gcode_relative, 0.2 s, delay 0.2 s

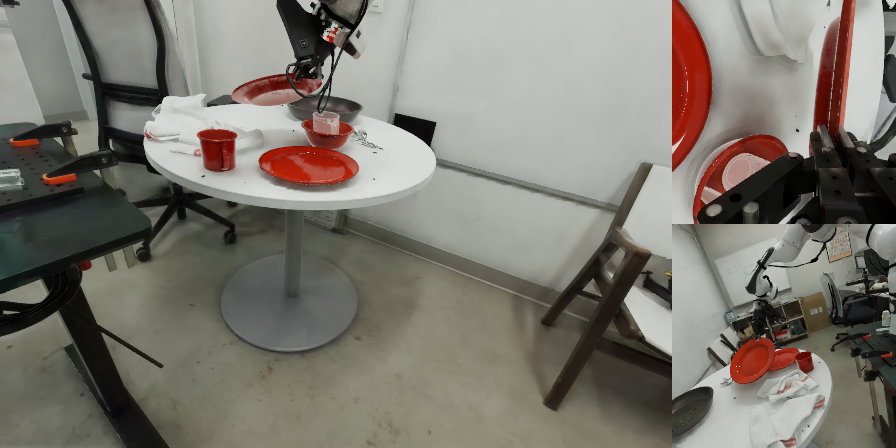R 668 -113 212, 16 69 -70, 17 68 71, 5. Camera 22 -762 341, 69 50 -52, 64 -76 11

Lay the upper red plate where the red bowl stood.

G91 G1 X18.5 Y45.9 Z-5.4 A0.1 B-0.1 C0.5 S0.0
